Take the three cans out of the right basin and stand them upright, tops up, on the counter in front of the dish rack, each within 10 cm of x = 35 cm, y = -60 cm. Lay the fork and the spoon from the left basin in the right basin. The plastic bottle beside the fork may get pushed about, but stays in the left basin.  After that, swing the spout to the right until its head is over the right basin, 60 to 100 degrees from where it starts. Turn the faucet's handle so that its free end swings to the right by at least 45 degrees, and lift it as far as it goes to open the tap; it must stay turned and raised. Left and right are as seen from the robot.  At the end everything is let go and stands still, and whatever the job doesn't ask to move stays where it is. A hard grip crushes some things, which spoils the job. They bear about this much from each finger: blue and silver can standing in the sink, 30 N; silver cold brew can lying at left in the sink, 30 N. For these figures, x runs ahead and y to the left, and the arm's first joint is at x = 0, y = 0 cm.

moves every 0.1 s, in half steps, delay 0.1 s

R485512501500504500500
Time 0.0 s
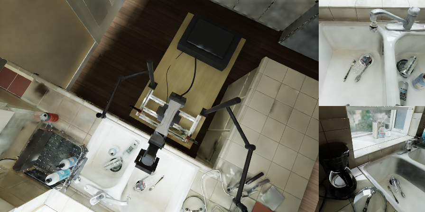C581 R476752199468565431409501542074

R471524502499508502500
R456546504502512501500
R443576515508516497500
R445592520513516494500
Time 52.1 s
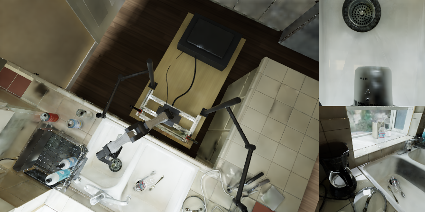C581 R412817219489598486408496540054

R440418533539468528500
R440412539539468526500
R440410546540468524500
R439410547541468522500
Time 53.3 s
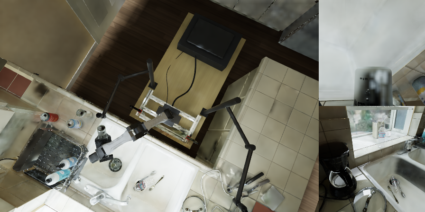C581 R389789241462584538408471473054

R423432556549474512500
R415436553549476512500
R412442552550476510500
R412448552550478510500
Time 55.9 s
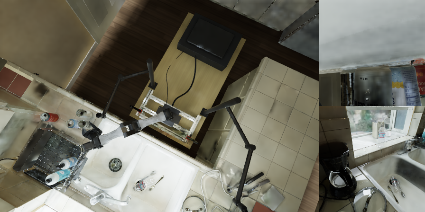C581 R359790259442550565422491438054

hold
hold
R499504497
R499502497
R499502497
hold
R499502497
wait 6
R499502497498500499521
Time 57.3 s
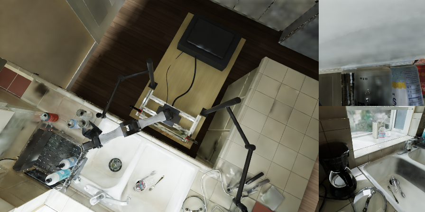C581 R359790260443550565422491438054

R501500498498500499521
R500498500499502502513
R501480503502504507500
R500470504503504510500
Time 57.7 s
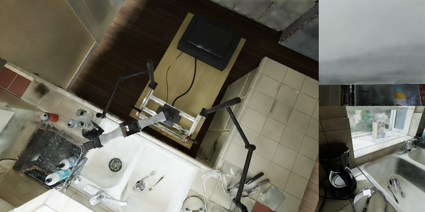C581 R359795259444554563423494437075

R499470504503504508500
R501470503502504507500
R499472502502504507500
R501480503
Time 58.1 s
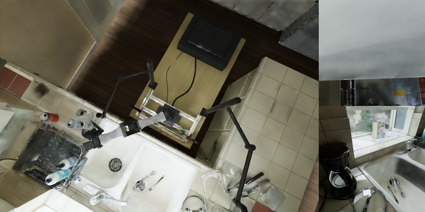C581 R359793260444552564422493438074

R500486500
R501492498
R501492498
R501496498
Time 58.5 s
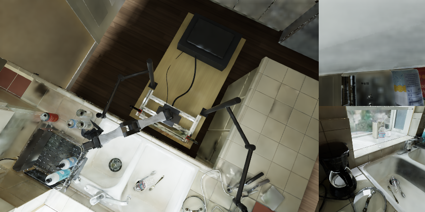C581 R359791260444551565422492438074

R499496497
R499496497
R499496497
hold
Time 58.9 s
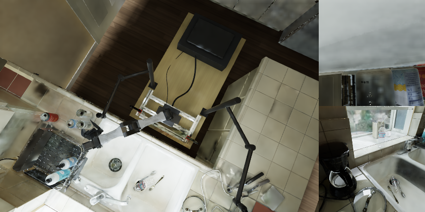C581 R359791260444551565422492438074

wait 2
R504498484500496500500
R510496469500494500500
R521484461
R533472448
R543460444
R542444445495498507500
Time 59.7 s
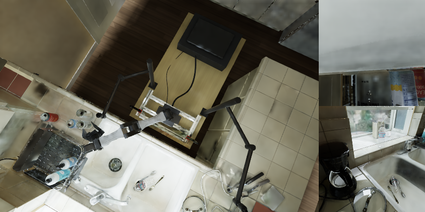C581 R362791254444552565423496437074

R549434450492502510500
R558436456488504510500
R570452458481508510500
R578468457475510510500
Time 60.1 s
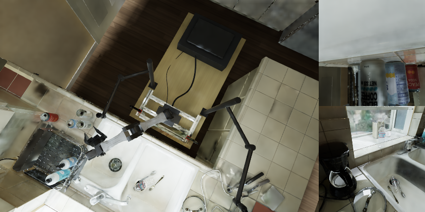C581 R370783246444553563423493437074

R560484472477508509500
R562500472474510505500
R572512474474512501500
R587514469470514499500
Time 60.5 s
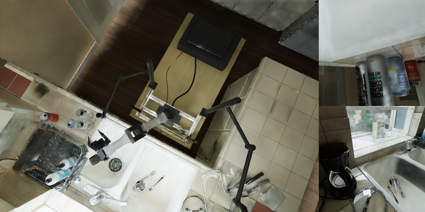C581 R380782242446558561420486442074

R567510470473510503500
R567508465471510504500
R572512468470512501500
R586518466469516497500
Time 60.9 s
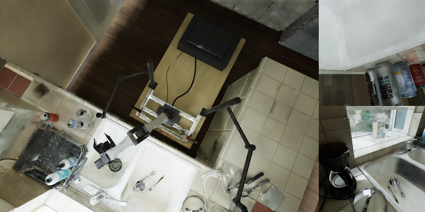C581 R391783237449564557417479449074

R570516469475512499500
R568520462472514500500
R573520459473514498500
R582520454469516497500
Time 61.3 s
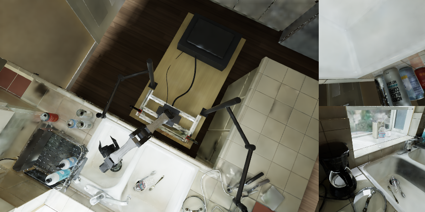C581 R400786231452570552414474457074

R568516462475512499500
R568514457472514500500
R570514456473516498500
R579516449469516497500
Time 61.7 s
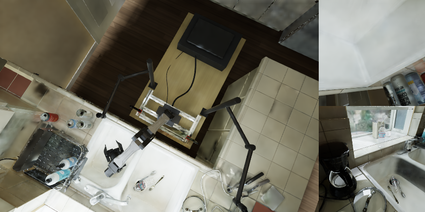C581 R409788225454575547412469464074

R564512456475512499500
R565508454473514498500
R570508456474516496500
R578510448471518498500
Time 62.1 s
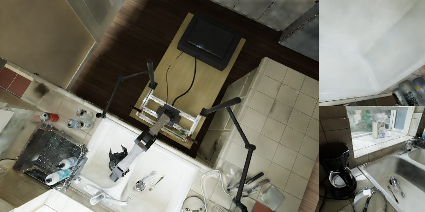C581 R418790217457581541410466473074

R560504454475512499500
R563500453473514498495
R567498453471516498495
R576498447468518499500
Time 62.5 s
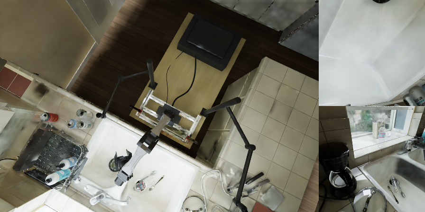C581 R428793209461585534408464484067

R562496455475514499500
R565498454475514499493
R567502453473516498495
R576502447469518497500
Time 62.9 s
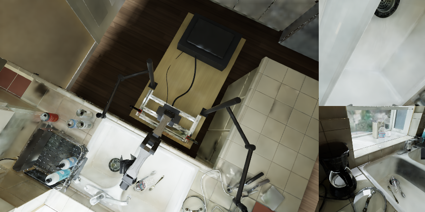C581 R437794202462589527408462494060

R565500458475514497500
R566504457475516497490
R568512455474518496491
R576518447471520498500
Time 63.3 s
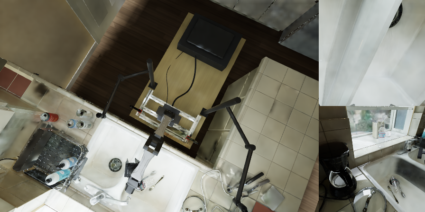C581 R446794194464591520408462505053

R564514460478514496500
R567518464479514494493
R566524461476516495495
R572530457474520494500
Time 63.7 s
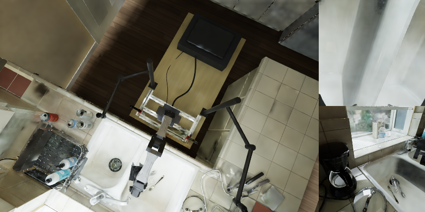C581 R454797187465593512408463514048

R563522468481514495500
R563526468481514495492
R562534466479516494495
R569540460477518493500
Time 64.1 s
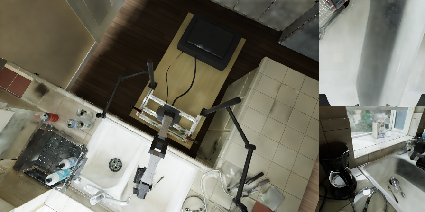C581 R463803180465594503410466527042

R560530472483514494500
R559538473483514494490
R558550471483514494491
R563560468483516494500
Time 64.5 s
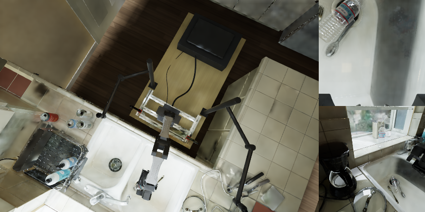C581 R471808173466594494412470537034

R555550480488512491500
R557562481490512492500
R555576478490514492500
R559588473488516493500
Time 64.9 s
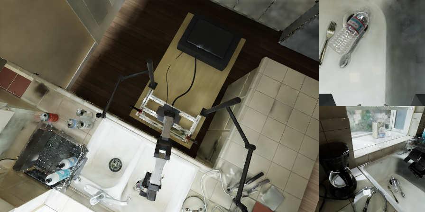C581 R478812165465592484415476546036

R550584491497512492500
R550592498499512491500
R549596489497514492500
R553602478489516494500
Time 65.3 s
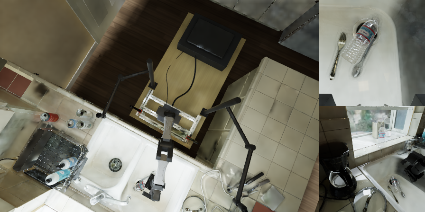C581 R483818159465591478417481552036

R546588496498512493500
R546588498498512495500
R541590488495514496500
R544600480491516496500
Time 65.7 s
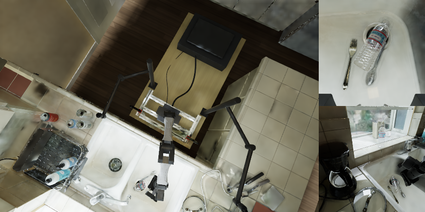C581 R490826151465589470421490560036

R549610484493516497500
R548608480491516496500
R544602480491516496500
R530580488494512498500
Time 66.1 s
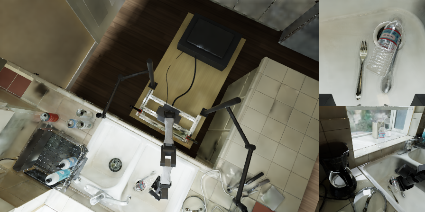C581 R497840146465587465425496566036

R522570487494510500500
R515562484494508500500
R513562483494508500500
R514562492498506499500
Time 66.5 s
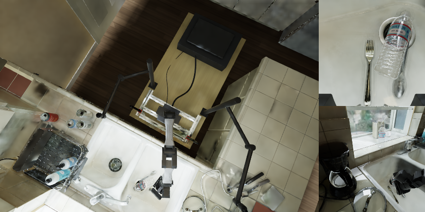C581 R499846142464585463428500569036

R513560499500504500500
R512550502
R507546503
R506544502
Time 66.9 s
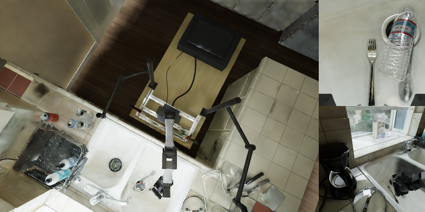C581 R500850141463585462430501571036

R504546501
R502548505
R500550506
R501546509
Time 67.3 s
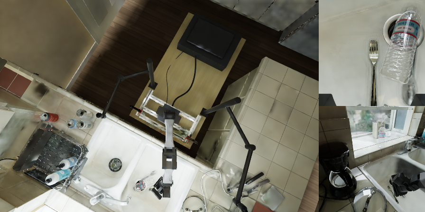C581 R500853139463585462430502571036

R500540511
R500534511
R501532509
R500532511
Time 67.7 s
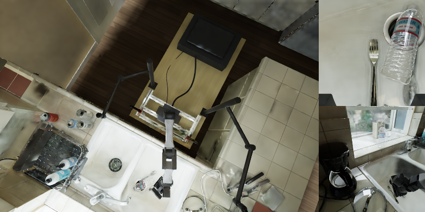C581 R500854139463585462430502571036

R500532511
R501530515
R500522511
R500508504
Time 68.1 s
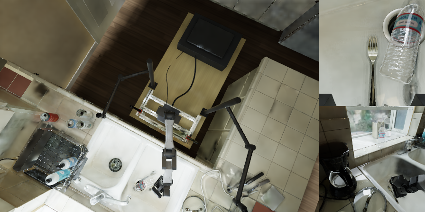C581 R500858141463585463430501571036

hold
hold
hold
hold
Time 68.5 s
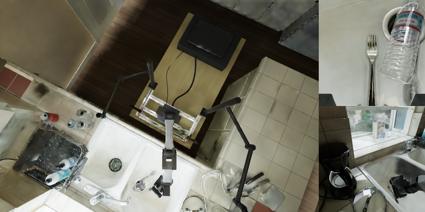C581 R500858141463585463430501571036

R495510492
R487522484
R487522484
R488528493
R488530498
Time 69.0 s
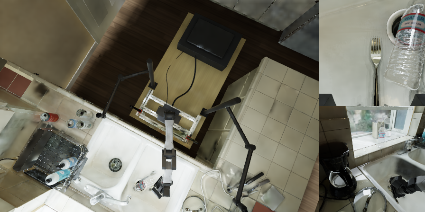C581 R500860138463584461430502571036

R485528494
R484524498
R484522498
R484520498
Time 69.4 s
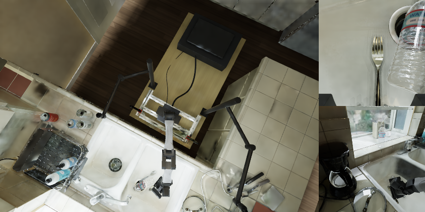C581 R499864136463584461429501571036

R485520499
R487520501
R488520504
R490514505
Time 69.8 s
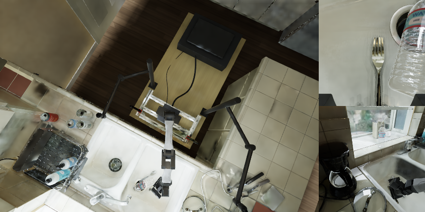C581 R498867135463584461429501571036

R490510505
R490506505
R489506506
R491506507
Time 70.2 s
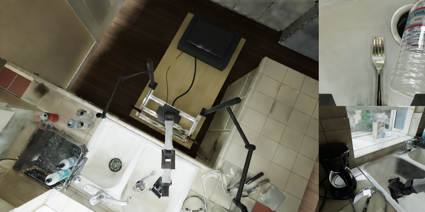C581 R498868135463584461429501571036

R491506507
R492506505
R494506504
R499506504
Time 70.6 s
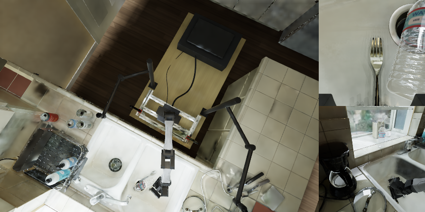C581 R497868135463585462429501571036

R499504504
R499504504
R499504504
R499504504
R499504504
R499504504
R499504504
R499504504
R499504504
R499504504
R499504504500502500493
R499504504500502500493
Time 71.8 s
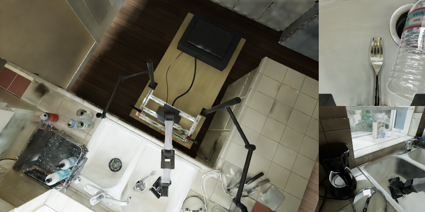C581 R497868135464585462429501570034

R499504504500502500487
R499504504499502502487
R499504504499502502487
R498504506499502502494
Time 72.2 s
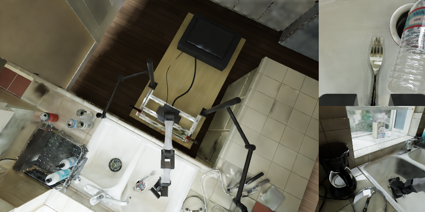C581 R497868135464585462429501570011

R499504504500502500493
R500504506500502500495
R502502505502500501495
R502504505502500501495
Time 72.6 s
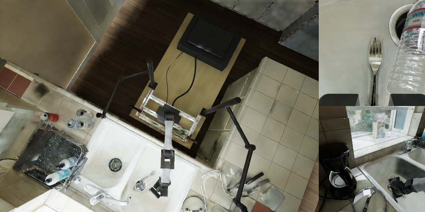C581 R497868135463585461429502571007

R502502505
R502502505
R502504505
R502504505
R502502505
R502502505
R502502505
R502502505
R508488501
R515472495
R523440483
R529406468497500501493
R520362452489498500493
R519364434480498501493
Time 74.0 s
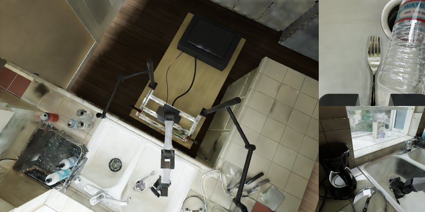C581 R497868141462588472430493572007

R517368423475498499493
R515382422472498500493
R508350424474496501493
R508356428474496501493
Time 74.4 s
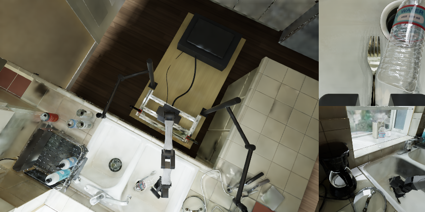C581 R497863140462588472430493571007

R508358424472496500493
R509376426472496500493
R488356448476496502493
R466328466478494502493
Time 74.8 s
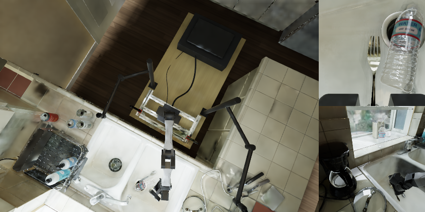C581 R497856138462587469430495572007

R473334460476492502493
R478352440472494500493
R468354460476492502493
R462356494484490502493
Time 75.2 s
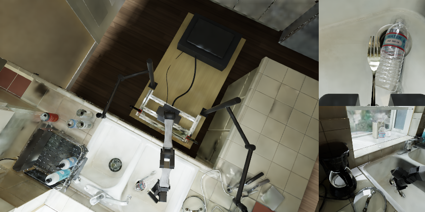C581 R493844139461586467430496571007

R445340515486488503493
R454350491480490503493
R449340489477488504493
R447340503478486502493
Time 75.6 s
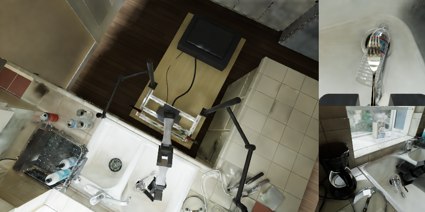C581 R483832146461586468429494570007

R443336525482484502493
R456360504480486503493
R447358505479486505493
R444360517481484506493
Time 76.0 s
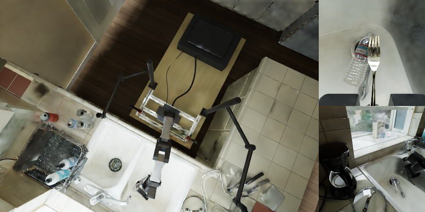C581 R473820154461586466427494569007

R444366528485482505493
R437368525483484504493
R439376524485484505493
R464398510486486503493
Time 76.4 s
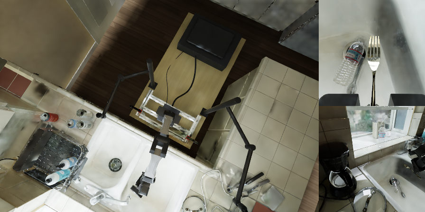C581 R465811161462586465425494566007

R467408513486484503493
R461412519486484503493
R450406530488484504493
R455406517485488505493
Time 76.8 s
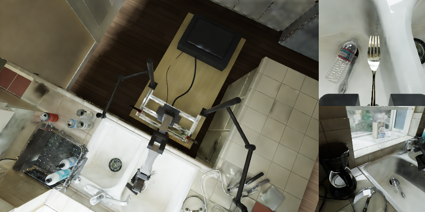C581 R456807169465587465423495563007

R452410518485486505493
R451416522485486505493
R440422535488486504493
R452424525489486506493
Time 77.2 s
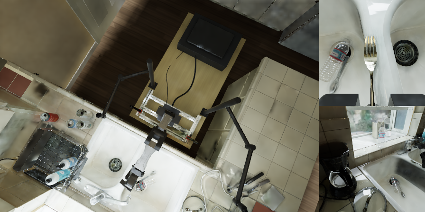C581 R449804174466587464422495562007

R454430521487486506493
R453436523487484506493
R448442529487482506493
R456438520487484506493
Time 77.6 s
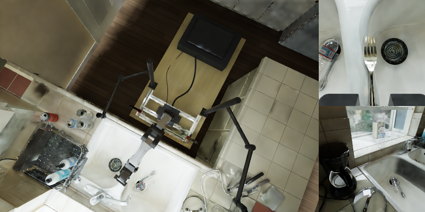C581 R439804183469588465420496560007

R454448521486486508493
R452460518485484507493
R450472524487482506493
R456466513487486506493
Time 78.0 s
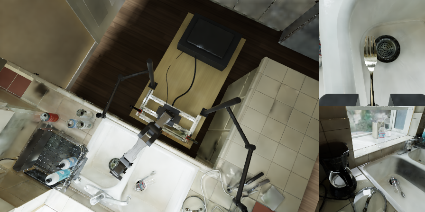C581 R431806191471589464419497558007

R455480511487486506493
R457500511487484506493
R458520516490484503493
R470520516496486500493
